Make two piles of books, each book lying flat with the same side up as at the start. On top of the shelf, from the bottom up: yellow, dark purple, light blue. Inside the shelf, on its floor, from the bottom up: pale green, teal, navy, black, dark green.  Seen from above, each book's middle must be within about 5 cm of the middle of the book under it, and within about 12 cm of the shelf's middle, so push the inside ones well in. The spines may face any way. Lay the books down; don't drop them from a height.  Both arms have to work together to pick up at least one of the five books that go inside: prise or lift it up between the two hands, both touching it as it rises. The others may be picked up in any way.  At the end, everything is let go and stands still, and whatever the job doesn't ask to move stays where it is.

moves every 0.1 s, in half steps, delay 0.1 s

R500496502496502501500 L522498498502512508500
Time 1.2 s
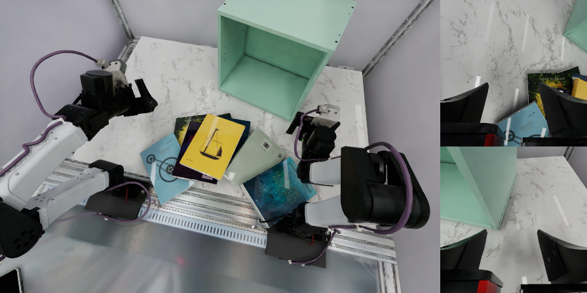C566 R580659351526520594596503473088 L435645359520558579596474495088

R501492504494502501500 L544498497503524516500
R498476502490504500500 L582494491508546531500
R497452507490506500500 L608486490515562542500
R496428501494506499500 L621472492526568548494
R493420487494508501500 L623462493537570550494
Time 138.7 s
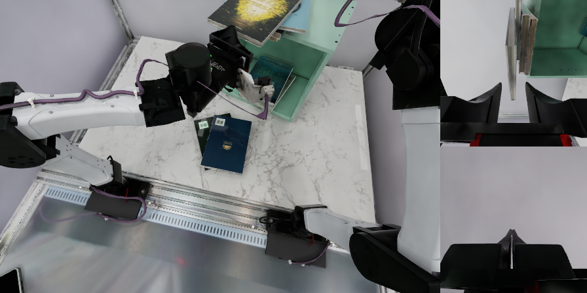C566 R599541331577501563503400499000 L509580358560501580499600500040

L496500499
L500508502
L504510501
L504508501
L504506501
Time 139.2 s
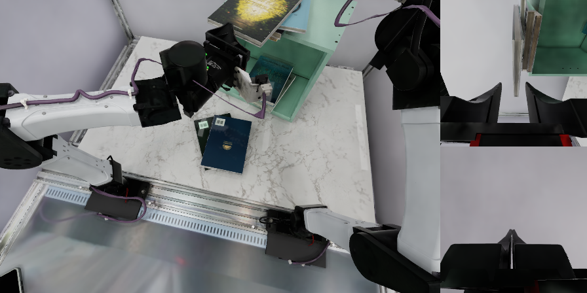C566 R599541331577501563503400499000 L508578357560500580500600500040

L504504501
L504504501
L504504501
L504504501
L504504501
L495502487493506497500
L486500472485512497500
L482528453470518504500
L478548435457524511500
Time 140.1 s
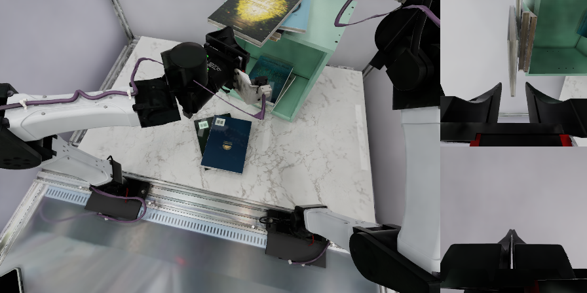C566 R599541331577501563503400499000 L508581356561504579499600496040

L493586444446524517489
L510624461438522527489
R483522497497496505500 L536660495434518526483
R466544495493492507500 L555680517431516524491
R435588491487484515514 L559682541431514514486
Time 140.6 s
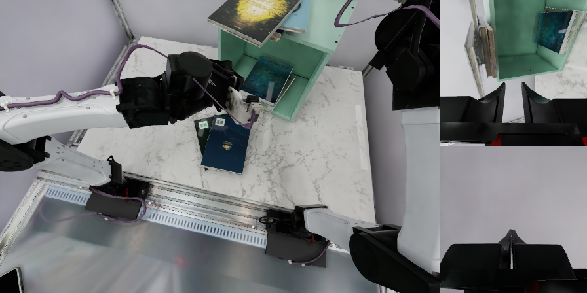C566 R599542331577502564503400499000 L509599348568534565486593466024

R411622486481478518506 L563670546429512504492
R400644480478478521508 L560650535427514493488
R399652476477480519500 L560638522425514485493
R401654473479482517509 L557628519418512480488
R402656471480482512506 L560620522413510475493
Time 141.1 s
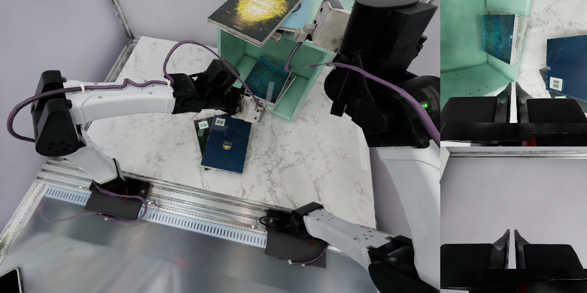C566 R579564330561517577513402511008 L515638357563566541476567429004

R405654464482482510510 L562598534410510471500
R408648462483482508507 L561582540410510468500
R412644457487482507511 L553558530416514468500
R413642457489482504507 L542542514423516471500
R411640455490482502510 L529524490436518476500
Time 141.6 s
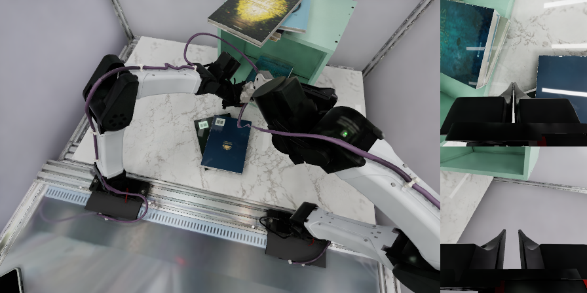C566 R556594325541533585516406528023 L523662368571570506483525405000

R409638455490484502507 L522508477449518480500
R409636453492484502511 L515492474466516484500
R410634451494486501507 L510482480479512486500
R413634444496486503510 L508478488488508490500
R412636440495486503506 L505480495492506491500
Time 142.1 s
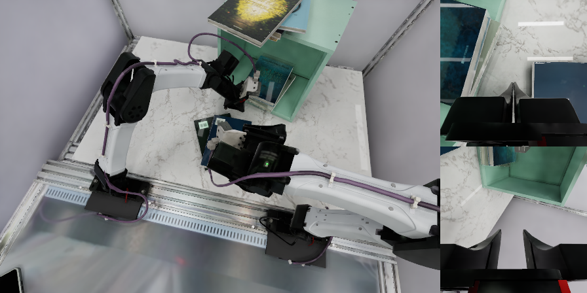C566 R536622316526541587512409539038 L525667366575564486480503402000

R413638434495488505510 L504482499494506493500
R413638434497490507506 L502482502494506493500
R415640434500490508505 L502484502497504495500
R419642435504492507500 L500492502
R435632450508496509500
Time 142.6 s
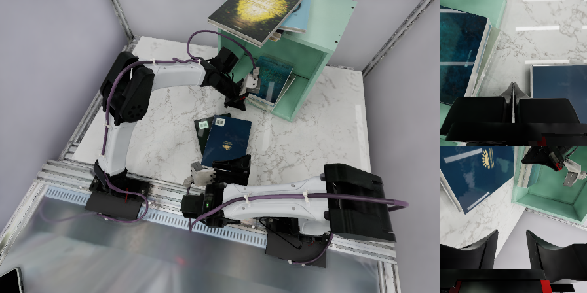C566 R517649304516545588506411544049 L526665366577561483478501402000

R444622465512500510500
R461588490515504511500
R471560506515506511500
R476522511514504509500
R482500512514500507500
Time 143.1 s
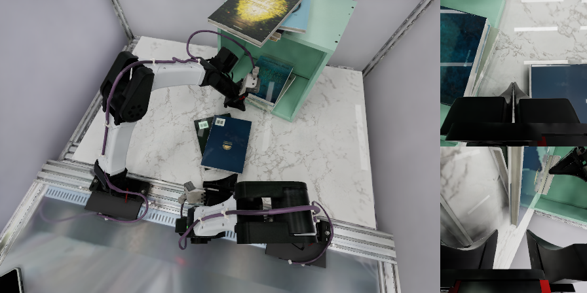C566 R510671298516543589508410542049 L526665365577561482478500403000

R486486509513498502500
R492482510512496498500
R494482509511496496500
R494482509511496496500
R494482509509496494500
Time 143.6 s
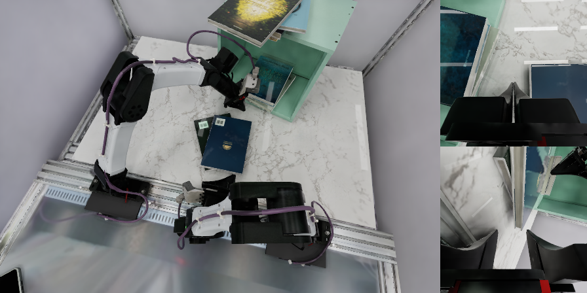C566 R508672298515542590513409540049 L526665365577561482477500403000

R497486507507498494500
R503490504505498493500
R507496503503500493500
R506498501
hold
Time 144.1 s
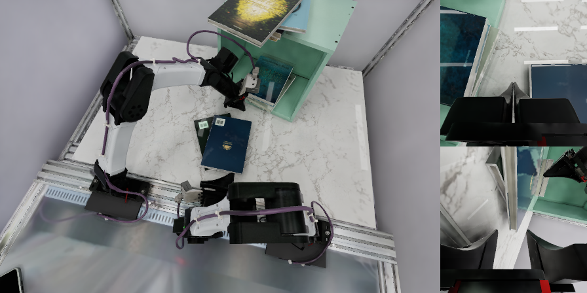C566 R507670299514538592510407537049 L526665365577561482477500403000

hold
hold
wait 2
R503508514496502499500 L499518494
R508516529493504497500 L496538491
R508518541491504498500 L494540479
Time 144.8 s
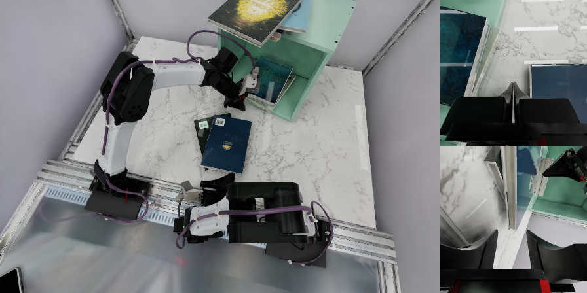C566 R508670300516538591509407536049 L526665365577561483477501403000

R511518543491502498500 L488540470
R510512541494496499500 L491524465
R504504538496494501500 L496504462
R500500539497494505500 L501486473
R498500539499496506500 L503472485503498493500
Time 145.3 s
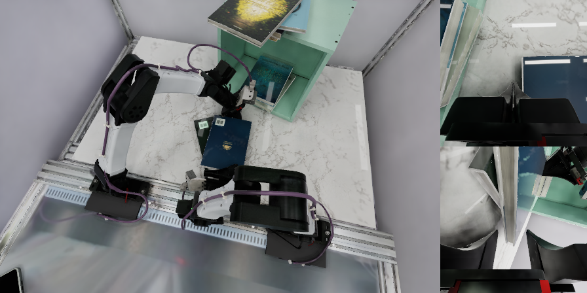C566 R511673308520539590507408539049 L523674360575563481477499403000

R499500533499496504500 L502468489501498494500
R497498525499496506500 L502470489
R495498513499494506500 L502470489
R495498505499494506500 L502470489
R496498501497496507460 L502472489
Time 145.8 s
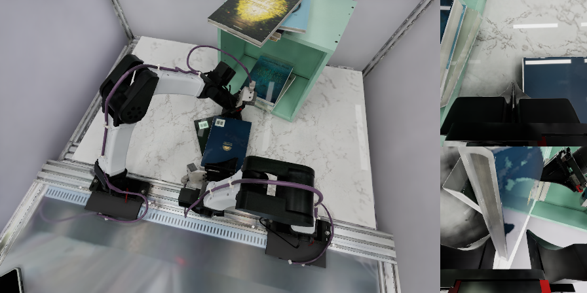C566 R511673314520539590507408539049 L523674360576562482477500403000

R498498500497496507460 L503480493
R500498500499498504462 L502492498
R499506496493498506468 L499504496
R501508496493498504469 L498508498
R501510496493498504469 L498506498
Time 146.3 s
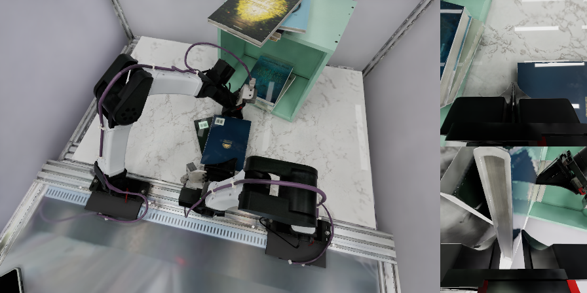C566 R511671314518537591507407536032 L524670359578561484478502402000

R498496492495498503490 L498506492
R496482491498500500490 L496506489
R496464493506500499490 L495506485
R497450496512500498490 L494504479
R496440501518500496490 L496504482
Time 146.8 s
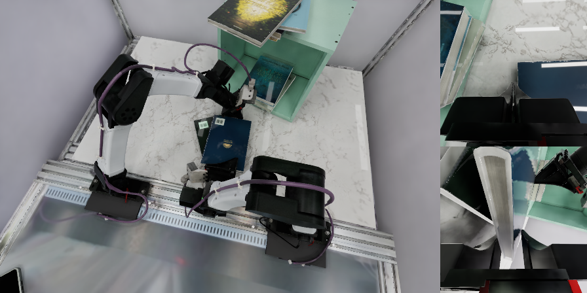C566 R512669314518538591508407537030 L524670359578560484478503402000

R495430505522500498472 L497506486
R493430507520500498473 L497494486495500505500
R491432506516500499476 L497482486495502505500
R491434504512500500478 L497470486495502505500
R488438502508500500480 L497458486495502505500
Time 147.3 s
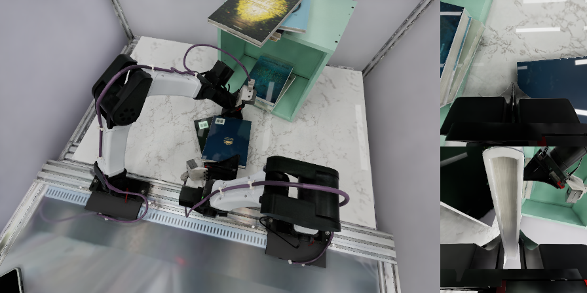C566 R512661315518532593507405531020 L524670359578560485478503402000

R490434502510500500481 L500446490
R491426504512500500481 L501440494
R491420504514500499490 L502438498
R491418506516500499490 L500440500
R491426508520500500490 L500454500
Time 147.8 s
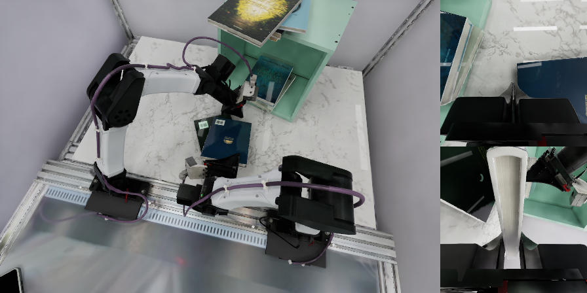C566 R512656314518537591507407537019 L523663357577561483478501403000

R490434510523500501490 L500466500
R488438511525500501490 L502476502
R486442511527500503490 L502480502
R486440511527500503490 L505478503
R484442511527500503490 L505480505
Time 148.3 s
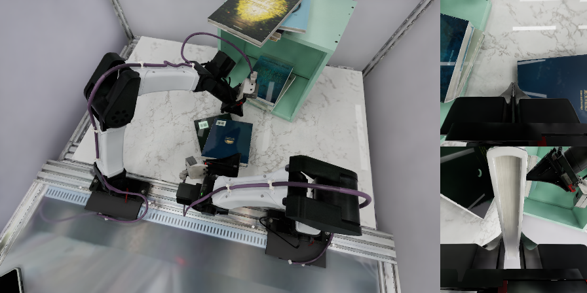C566 R513655313519539590505408539020 L523661356577562482478500403000

R486444513527500503490 L505480505
R490452512527500503490 L502486502
R498458511526498499490 L500494500
R502462510524498497490
R502464510524498495490
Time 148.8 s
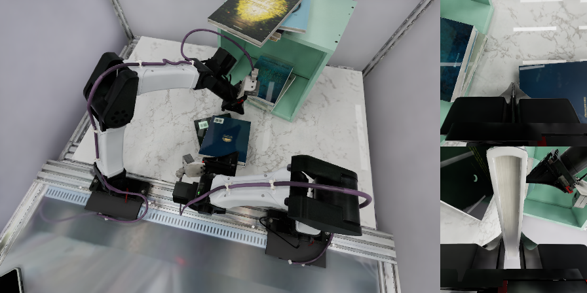C566 R511652313518538591508408537020 L523658357577561483478500403000

R502470510520500496490
R502478508515500495490
R501486506511500496490
R501492504507500496490
R501492504507500496490
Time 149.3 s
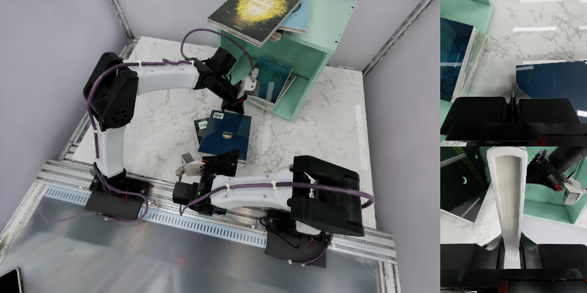C566 R511649314518532593508405531020 L523658357577561483478501403000

R503494504505500497490
R500496502 L500504498
R500496502 L498506498
L498506498
L497506496
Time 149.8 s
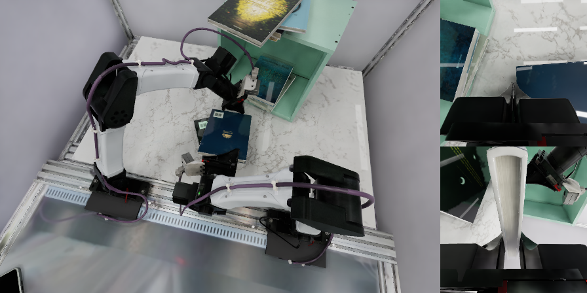C566 R511648314518531593507405530020 L524657357578561483478501403000

L497506496
L498506498
L497506496
L497506496
L498506498
L498506498
L497506496
R502496502 L497506496
R502496502 L497506496
R500496502 L500500510
R500496502 L503496524
R502496502 L507490545
L514488560
R500504500 L500492559502494502500
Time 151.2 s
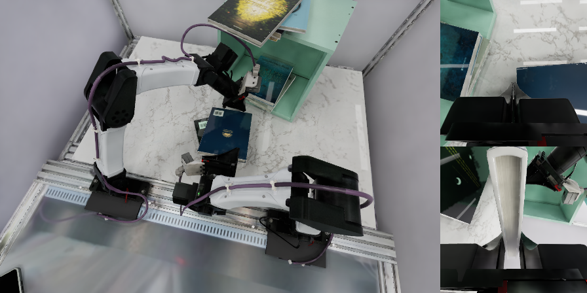C566 R511647315518528594506404527019 L525654359578560482477501403000

R500508498 L481494545502488502500
R500510498 L467488527500482502500
R500508498 L464476522500480500500
R500508498 L450448523496468499514
R502508498 L438426527489458498508
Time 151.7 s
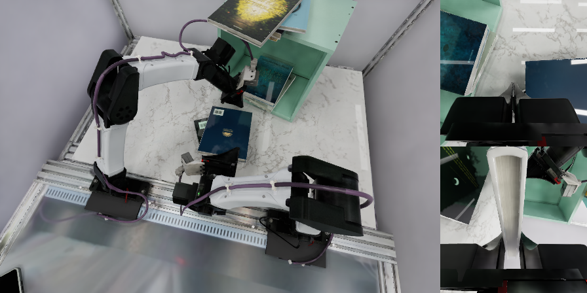C566 R511646315518527595506404526019 L522655362577561483481497402000

R500508498 L429426523484452501512
R502508498 L426436519478448502500
R500508498 L424462507473448508511
R500508498 L422482500467448511507
R500508498 L422494498466446513511
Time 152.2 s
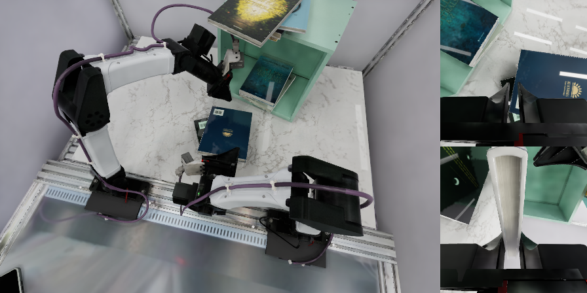C566 R511647315518527595506404526019 L510642362580559494503485401016

R500506498 L422496496468446513507
R500504500 L420500496470444512511
L419504494470444512507
L419508494472444512511
L421514494469444510507
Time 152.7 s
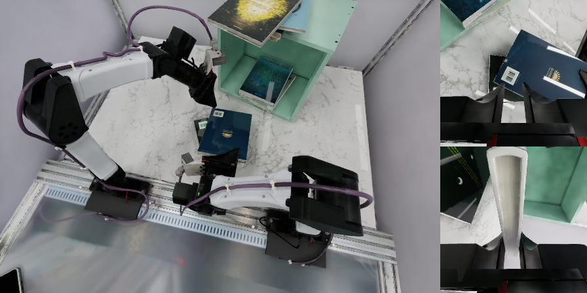C566 R511647315518529594506404528019 L496641356577564502530466411031

L423520491469444510510
L425522491469444510506
L429526490471444508510
L431526490471444508507
L432530489473444508511
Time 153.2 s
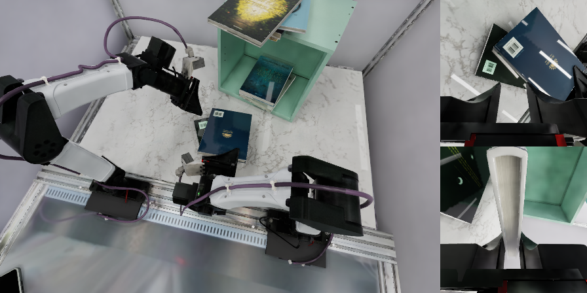C566 R511648315518529594506404528019 L482645349572568509554451432046

L437530492475442507506
L439538490475442507500
L439540490477440507500
L440546494481440506500
L440546496485438507500
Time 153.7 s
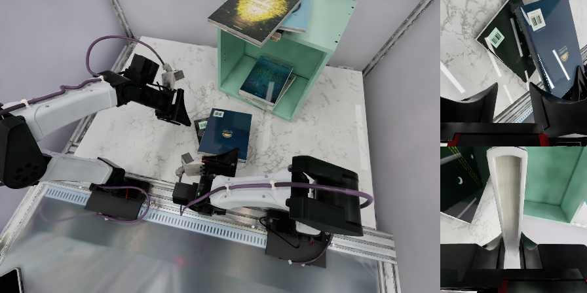C566 R511647315518529594506404529019 L470651341567573515572443461054

L441546502487442507500
L444542505489444506500
L454534514493454507500
L462528516497464507500
R505490513502504500490 L476516523501474506500
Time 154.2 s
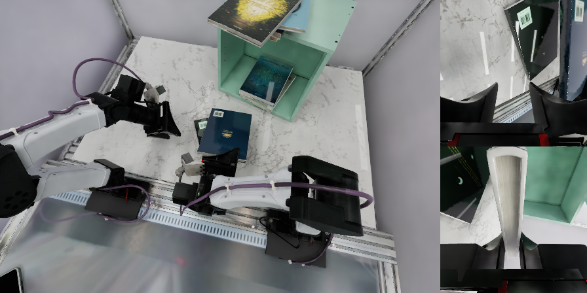C566 R511647315518529594506404528019 L461659335559577522580441489054

R510480527504506497490 L483510528503480505500
R516466550505512495490 L488506529505486505500
R524452569505516495490 L490506529506488507500
R520444569507516494490 L490506529507488507500
R518428570512516498490 L490506529507490507500
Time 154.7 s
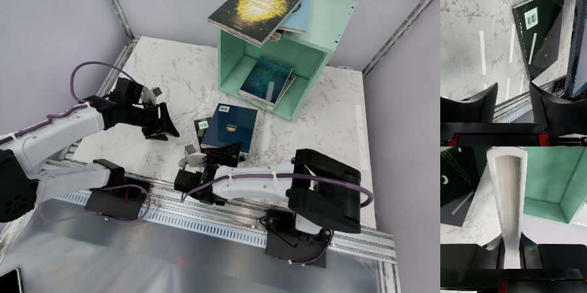C566 R515646321526529592503404529019 L459660334558578524581442494054

R513420571516514499490 L491504526507492505500
R504422560519512502490 L494504520505494503500
R507414562523514503490 L498502513
R511408563526516505490 L501500506
R519410572526520507490
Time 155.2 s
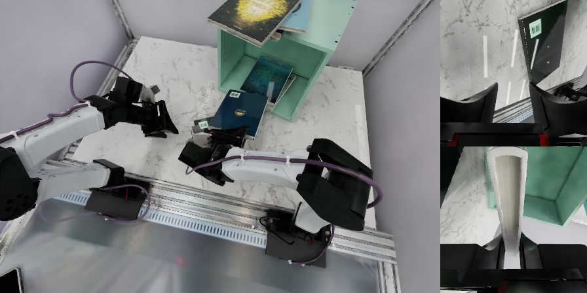C566 R519641333535527590499404529019 L458660338555579529583444496054

R529410580527522511490
R534418585526520515490
R534426587522518518490
R523436573520512520490
R522446575517506523490
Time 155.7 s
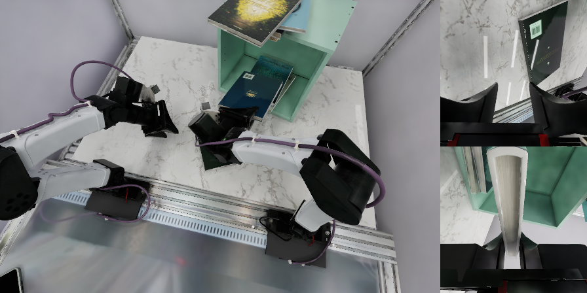C566 R528634346547521586499403524019 L458660338554579529583444496054

R515458585515500525490
R513466591514496528490
R515470601514492528490
R512476606514490528490
R502480600513486526490
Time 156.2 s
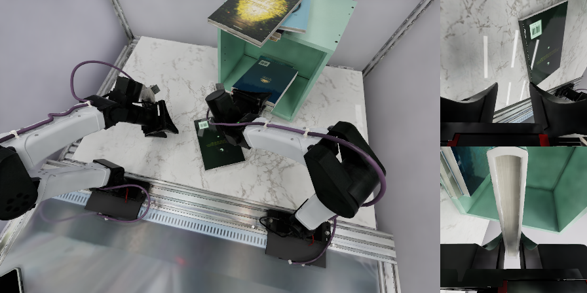C566 R538631357553521582504403523019 L458660338554579529583444496054

R501482604515484523490
R500480608519482523490
R491476594523482522490
R490478590526484519490
R485478585530486516490
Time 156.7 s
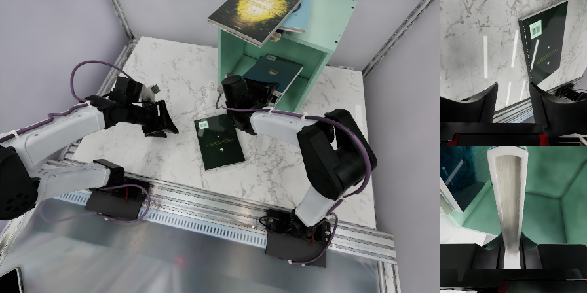C566 R546635370554524580505403526019 L458660338554579529583444496054

R482478579531486514490
R476478572531486514490
R478492562532486516490
R477504556533486520490
R478516553531486520490
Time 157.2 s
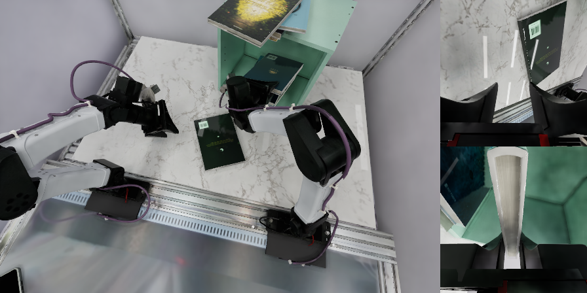C566 R548641376555521581502403524019 L458660338555578529583444496054

R479526549527486521490
R480512543524484519490
R479508539524484519490
R479504537524484519490
R481504535524484518490
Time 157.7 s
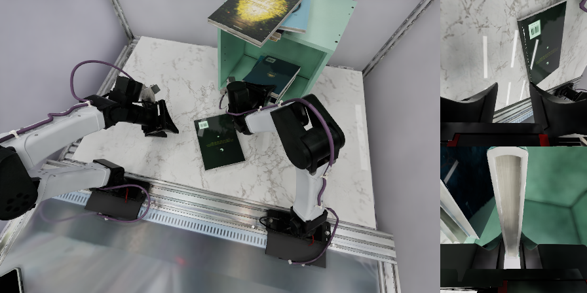C566 R548648379556519581503402521020 L458660338555578529583444496054

R481506535522484516490
R482508532517482515490
R482506530515482515490
R481506528513482514490
R481504526513482512532
